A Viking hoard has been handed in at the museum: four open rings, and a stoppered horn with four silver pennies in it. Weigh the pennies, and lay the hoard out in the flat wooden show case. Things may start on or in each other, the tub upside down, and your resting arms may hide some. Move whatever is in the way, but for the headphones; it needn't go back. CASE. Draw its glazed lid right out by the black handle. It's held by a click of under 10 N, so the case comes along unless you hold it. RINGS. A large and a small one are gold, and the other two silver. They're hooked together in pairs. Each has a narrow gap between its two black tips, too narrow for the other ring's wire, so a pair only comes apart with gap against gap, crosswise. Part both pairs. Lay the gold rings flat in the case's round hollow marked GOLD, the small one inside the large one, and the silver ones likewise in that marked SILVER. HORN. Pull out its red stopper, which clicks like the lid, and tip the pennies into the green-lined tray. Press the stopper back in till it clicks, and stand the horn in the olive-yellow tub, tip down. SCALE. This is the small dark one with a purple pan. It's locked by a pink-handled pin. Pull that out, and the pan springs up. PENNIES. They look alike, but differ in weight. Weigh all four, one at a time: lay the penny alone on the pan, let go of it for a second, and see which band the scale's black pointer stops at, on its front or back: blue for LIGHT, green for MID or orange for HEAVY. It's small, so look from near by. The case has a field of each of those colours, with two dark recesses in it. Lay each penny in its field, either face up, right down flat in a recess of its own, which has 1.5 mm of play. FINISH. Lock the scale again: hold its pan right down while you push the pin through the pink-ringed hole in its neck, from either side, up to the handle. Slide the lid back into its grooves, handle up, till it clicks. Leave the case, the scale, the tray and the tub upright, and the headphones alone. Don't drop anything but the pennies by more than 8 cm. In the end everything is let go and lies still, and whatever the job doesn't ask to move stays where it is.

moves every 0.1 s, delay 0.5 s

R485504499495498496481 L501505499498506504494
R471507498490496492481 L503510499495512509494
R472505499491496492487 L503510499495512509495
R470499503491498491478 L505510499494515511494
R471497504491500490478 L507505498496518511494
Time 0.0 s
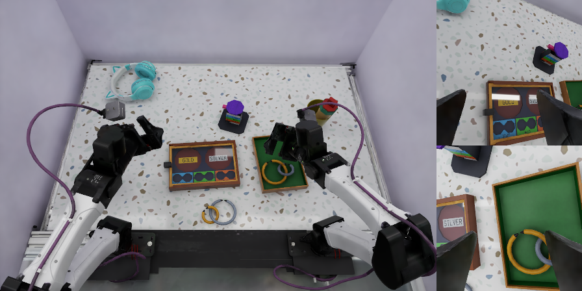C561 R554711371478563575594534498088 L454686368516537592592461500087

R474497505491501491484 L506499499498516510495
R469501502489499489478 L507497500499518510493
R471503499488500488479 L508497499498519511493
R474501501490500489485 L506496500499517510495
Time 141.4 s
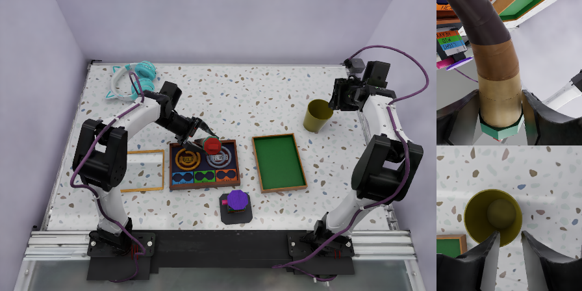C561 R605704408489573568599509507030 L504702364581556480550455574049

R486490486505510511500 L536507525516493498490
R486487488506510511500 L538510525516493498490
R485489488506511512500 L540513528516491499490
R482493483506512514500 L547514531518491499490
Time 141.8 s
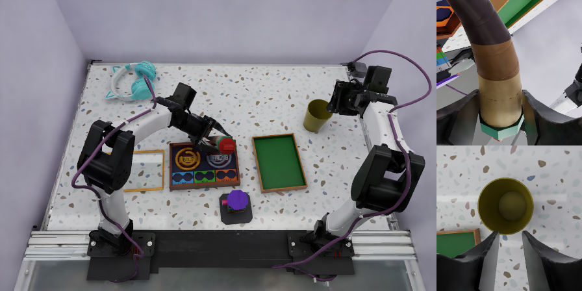C561 R602702403488571569599516501032 L514704366581557486548450572049

R485492488506509511500 L540508528517492498490
R484490489506509511505 L542502531519492496490
R484489490506510512505 L545496536521491495490
R481492484506511514500 L553493538524490494490
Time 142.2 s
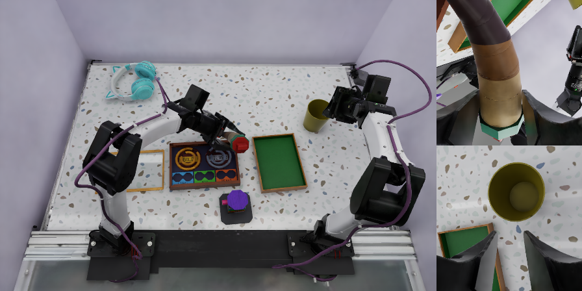C561 R598702397487569571596528491035 L525705369581558496545442568049

R485493488505509511500 L544492534521492494490
R483491487506510513500 L545492532521492494490
R481492486506512515500 L545492535521491493490
R481495484505511514500 L545490535521491493490
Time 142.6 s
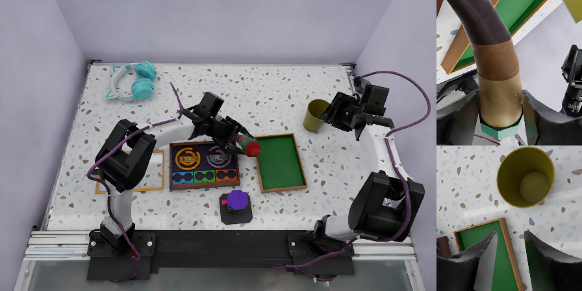C561 R594701392486566574591538483038 L535712370579561502545439566049

R479493480506513516506 L534488531518492493490
R479491480507516518506 L522485524515493493490
R477495475506519521507 L515481524513494493490
R477494474506520522500 L513480524513494493490
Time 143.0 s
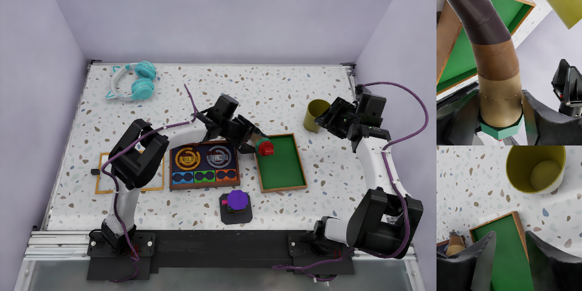C561 R589700387485562577584548477040 L546714374579561511543433560049

R478493475506522523500 L512481522512495493490
R480495476505523523500 L512480522512495493490
R481497476504524524500 L512481520511496492490
R483499476503525524500 L511484516509497493490
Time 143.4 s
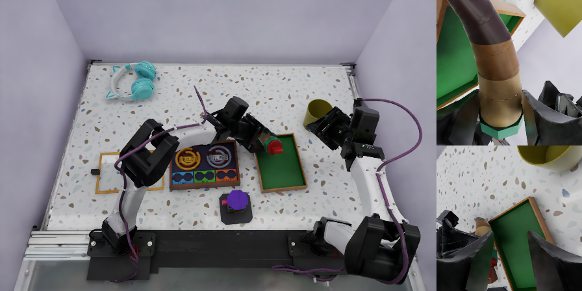C561 R581700379483557580573562471045 L552717377578560517542429557049

R486503475501526525500 L508488510507499494490
R490506476499526524500 L506492506505500496490
R501509484497524518500 L504493502503501497490
R506513494497524515500 L502495501
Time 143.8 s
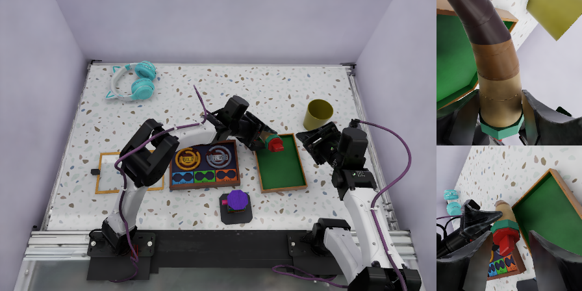C561 R571698369483548586555577467048 L553715379578559522540427555049

R506517500497524513500 L501497499
R508515502498520510500
R510512508500516506500 L500500498
R516509516500515503500 L500501498
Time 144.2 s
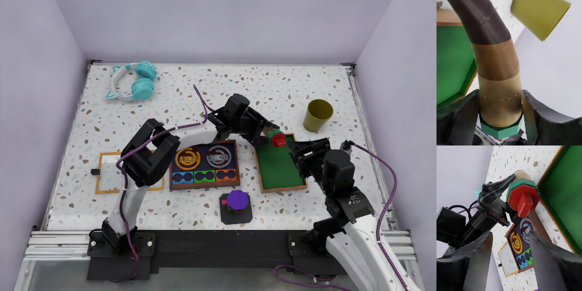C561 R561694361481540590534588468048 L554713382580554526536423552049

R514510518501512501500 L500500498
R511507517502509501500 L500500498
R509504515503507501500 L500500498
R508501514504506501500 L500501498
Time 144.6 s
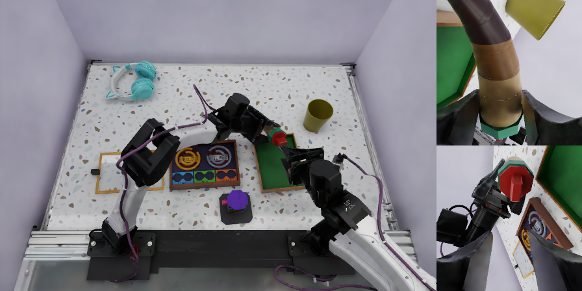C561 R556697357486541590516591461048 L555712383581552527534421551049

R505502513503505501500 L500501498
R504503511503504500500 L499501498
R504503508502503500500 L499502498
R505501506503503500500 L499502499
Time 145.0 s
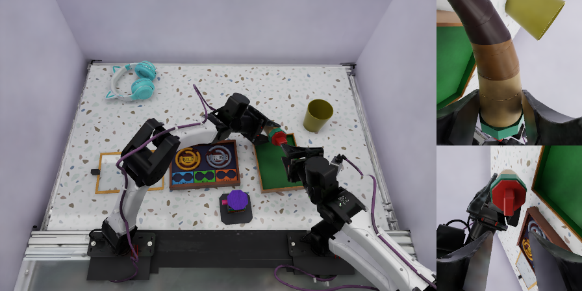C561 R558700360492543590512590458048 L555712383581552527534421551049

R506501504502503500500 L499502499
R506502503502503500500 L499502499
R506503502501503499500 L499502499
R506503502501503499500 L499502499
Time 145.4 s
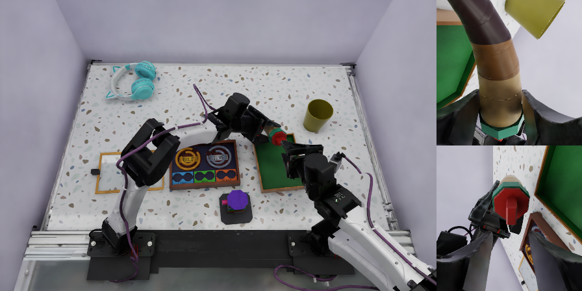C561 R558701363494542590511590459048 L555711383581552527534421551049

R506503502501503499500 L499502499
R505501502501503499500 L499502499
R504500501 L499502499
R503499501
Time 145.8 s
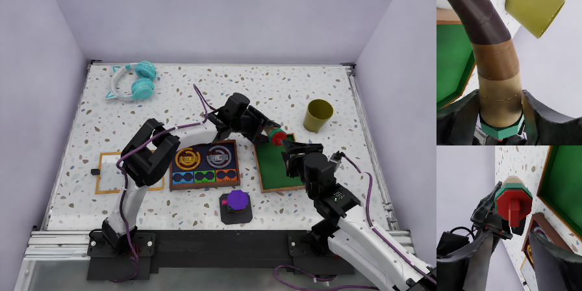C561 R558700364494541591510591459048 L555711383581552527534421551049

R502499500
hold
hold
hold
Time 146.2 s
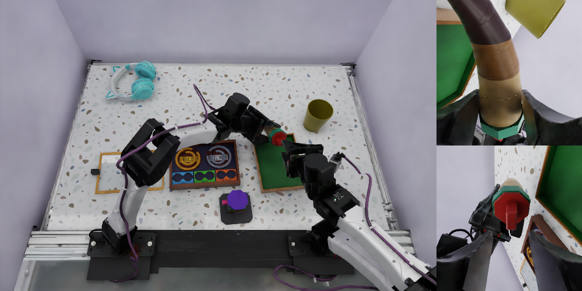C561 R559701364495541591510591460048 L555712383581552527534421551049

hold
hold
R498504505499501501487
R497507510499502502487
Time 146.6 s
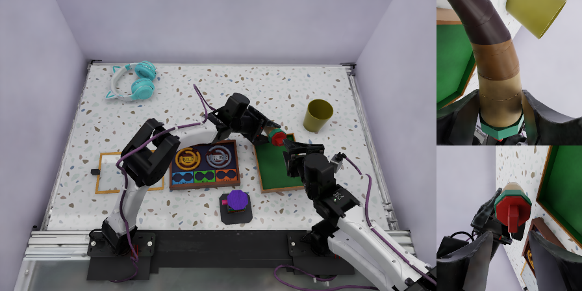C561 R560701365497540591509591460048 L555712383581552526535421551049

R497508512499502503490
R497507512499502504500
R497502511501502504500
R498499512502502505500
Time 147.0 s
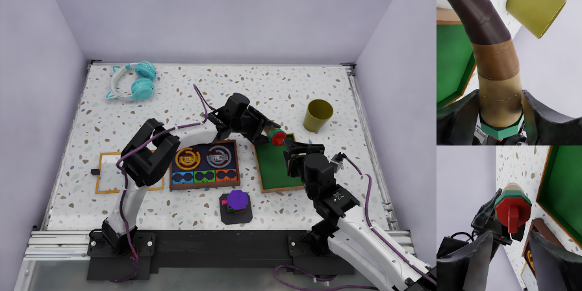C561 R560701365498540592509591460046 L555712383581552526535421551049

R498498509502502505500
R499499509502501504500
R498499509501501504500
R499500509501500503500
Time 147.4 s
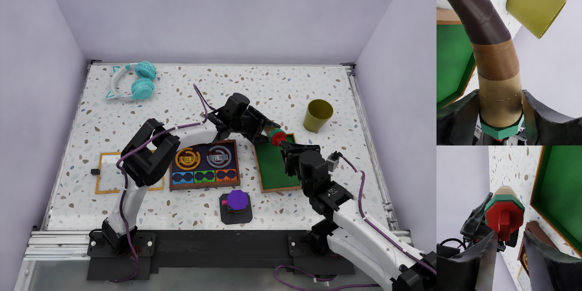C561 R559706367499544590510589456035 L555712383581552526535421551049

R498499507501500503500
R497497504501499503500
R496496502502499503500
R497497501501499503500
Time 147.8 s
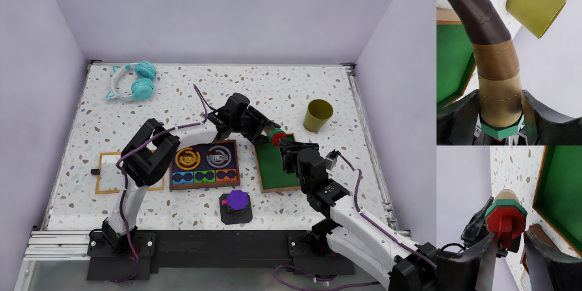C561 R559706370500543590508590457035 L555712383581552526535421551049

R497497501501499503500
R497498501
R497499500500498502465
R498500500500499502465
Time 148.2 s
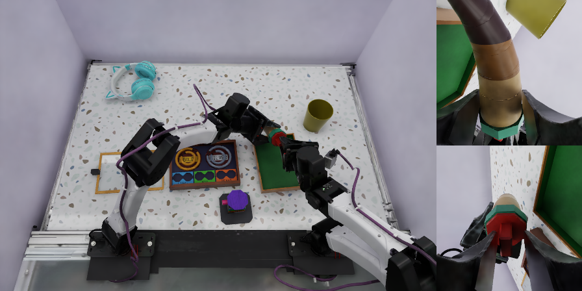C561 R559707371501543590507590457035 L555712383581552526535421551049

R499500500499499501479
R500500500500500501488
R500500500500500500488
R500500500500500500488
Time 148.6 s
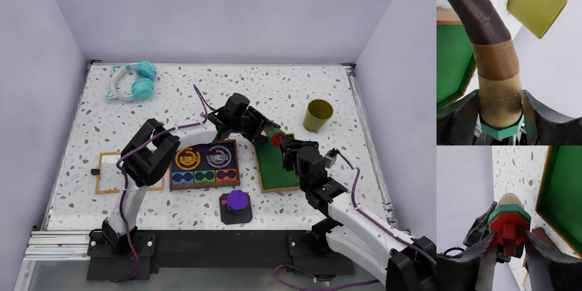C561 R559706372500542591507591458029 L555712383581553526535421551049

hold
hold
hold
hold
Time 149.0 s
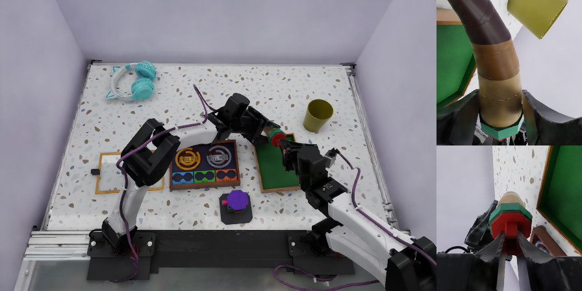C561 R558706372499542591506591458014 L555712383581553526535421551049

R500498495
R500496490500499500490
R502494485
R504493484 L499499502
R504491483 L498500505
R503490484 L496500508501497501490
R502491488 L495501512501495501490
R501491489 L493502515502494502490
R502493491 L495501510501496501490
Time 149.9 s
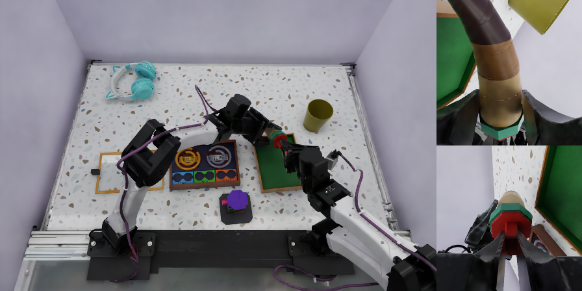C561 R560706369499543591506590458014 L556712380582552524536421550049

R503496490
R505495491498501498490 L505498491499503499490
R505493491 L506498490499504499490
R505492491 L505498491499503499490
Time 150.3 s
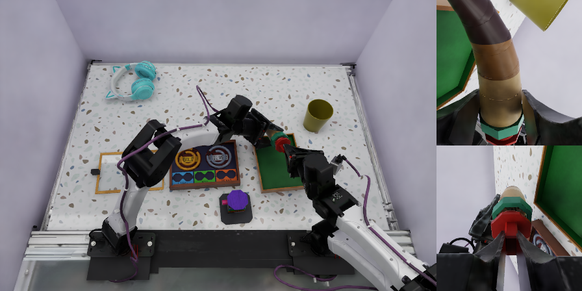C561 R561703365499542591505591458014 L557712379582552523536421550049

R504489493 L503498493499503499490
R503488496 L503498493499503499490
R503489499 L503498494499503499490
R503489500 L503498495
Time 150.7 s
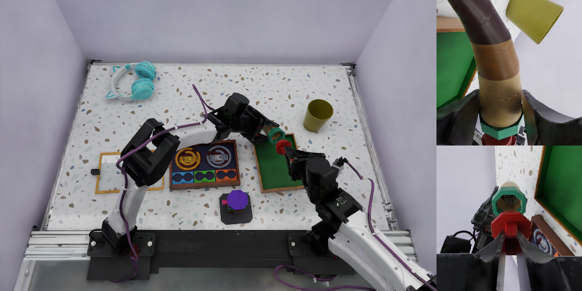C561 R561702362497541591505591459014 L554713384579553529534421551049

R502489500 L502499497
R502488501
R502489501
R502493501
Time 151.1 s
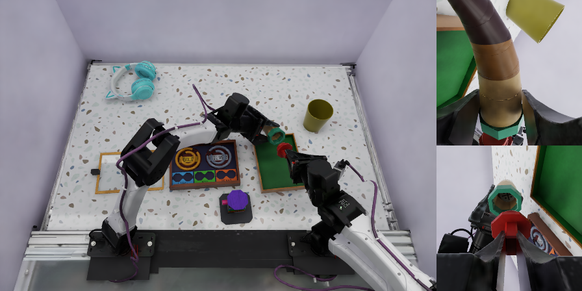C561 R561702360496543590506590457014 L555712384580553528534421551049

R502498500
hold
L500499502
L500499502
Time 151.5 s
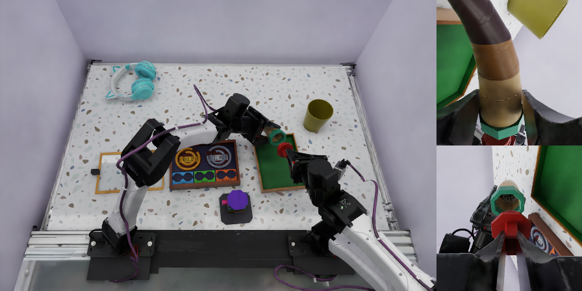C561 R562701360497542591506591458014 L555712382581553526535421551049

hold
L500499501
hold
R506500496 L504506497508502501490
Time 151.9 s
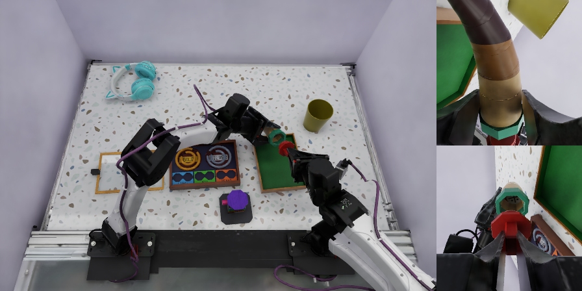C561 R562700360499542591506591458014 L555712382581553526535421551049

R513500492501499500490 L507512492515505503490
R512501492 L510519487522507504490
R507505494 L512526485526508505490
R498513496496496497490 L510532486527507505490
R495517497494496496490 L510532490528506505490
R496514498496497497490 L507529496529505505490
R497512498496497498490 L505526500529504505490
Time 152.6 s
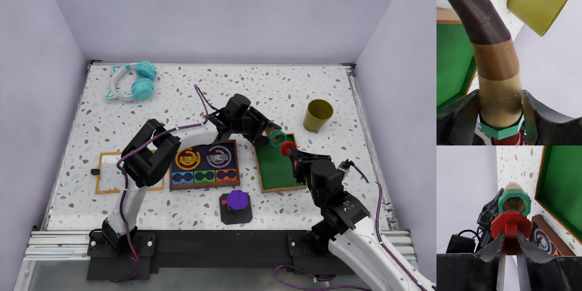C561 R565698359499539592503592461014 L556712381581552527537419545049

R498511499497498498490 L502518505528502505490
R498510499497498498490 L501512509527499504490
R499508499 L499509512525498503490
R500506499 L497508513525497503490
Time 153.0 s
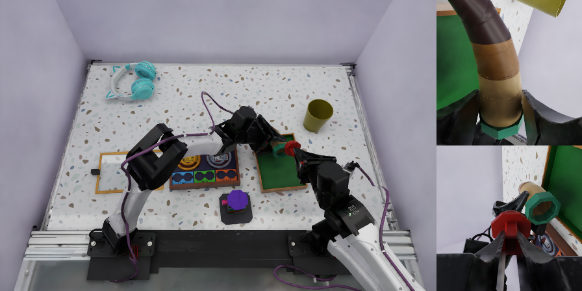C561 R566697358499538592503592462014 L560718374582549529544413522049

R500504499 L496508514524497503490
R500502500 L496508514524496503490
L496507513524496503490
L496507512524496503490
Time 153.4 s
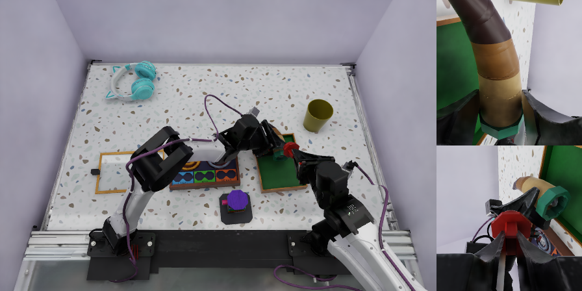C561 R565698358498540592505592460014 L562722373582545535548412501049

L496507510524496503490
L496506511524496503490
L496506510524496503490
L496504510524496503490
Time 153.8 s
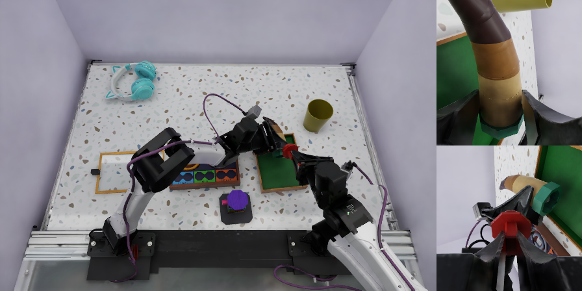C561 R565700358498542591507591459014 L562721376581538544550416480049

L495504509524496503490
L495503508524496502490
L495504507524496502490
L494506506523496503490
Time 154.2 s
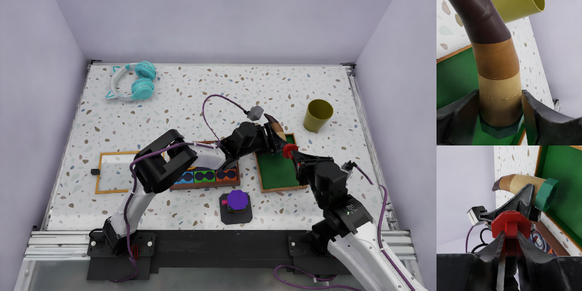C561 R565700358498542591507591459014 L562721378580530551552423464049

L493508506523496503490
L493508505524496504490
L493508505524495503490
L493507504524495503490
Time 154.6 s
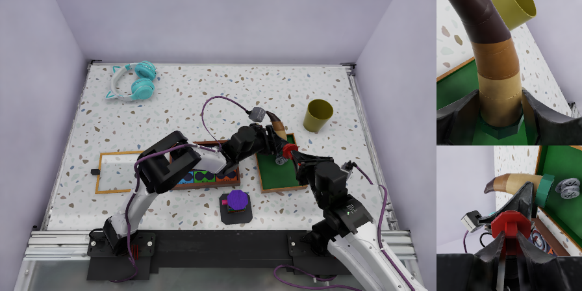C561 R565700358498542591507591459014 L562720380580520557554433448049

L492507503518496502490
L491506502512496502490
L491506502506496501490
L492508502503496501490
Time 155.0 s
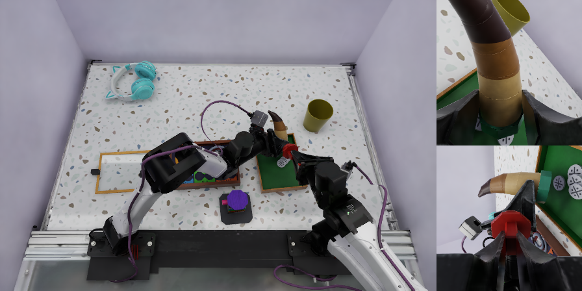C561 R565700358498542591507591459014 L563719381580509560555447435049

L492510501502496501490
L492511501501496501490
L493511501500497501490
L496510500
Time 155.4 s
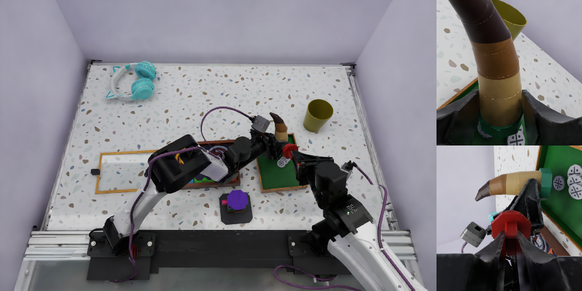C561 R565700358498542591507591459014 L563719382580501561556459428049

L498505500
hold
hold
hold
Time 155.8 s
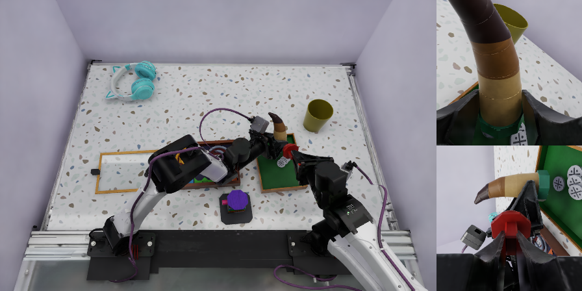C561 R565700358498542591507591459014 L562719382578500562557461428049

hold
hold
hold
hold
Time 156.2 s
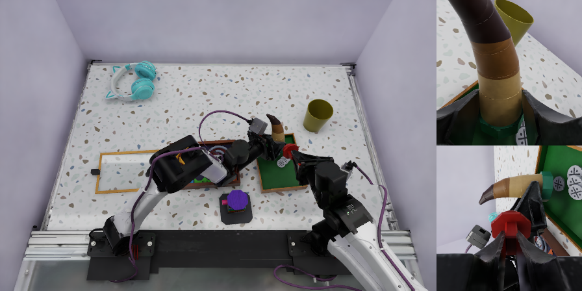C561 R565700358498542591507591459014 L561721383577500564559461429049

L499494500492500499490
L498487501484499498490
L498482503476500497490
L499472505472499495490
L504467515472499493490
L507470527472498492490
L510475541472497492490
L509482546471497493490
L506492535476499495490
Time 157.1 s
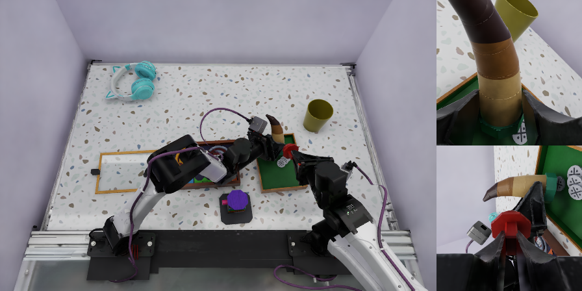C561 R565700358498542591507591459014 L561723381577509563559452435049

L507506532474500497490
L506517531471500499490
L507515531468500498490
L503507530467499496490
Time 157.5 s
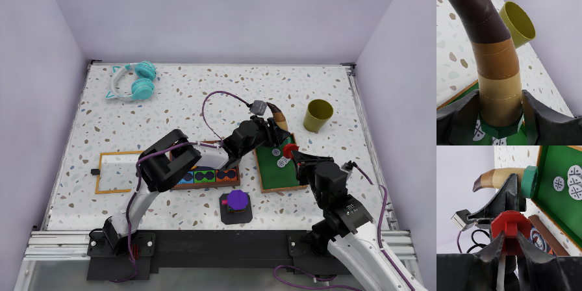C561 R565700358498542591507591459014 L563714389576517562556434450049

L497503518466498495490
L495503509466498495490
L491505494465498495490
L489506485466499495490
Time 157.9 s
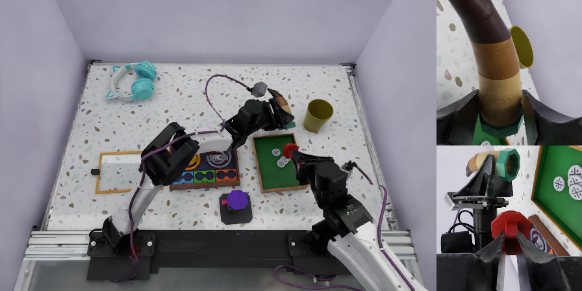C561 R565700358498541591507591459014 L567711400576524560552422465049

L485505473466499494490
L481500463467499494490
L482493469475499495490
L483476469478498493490
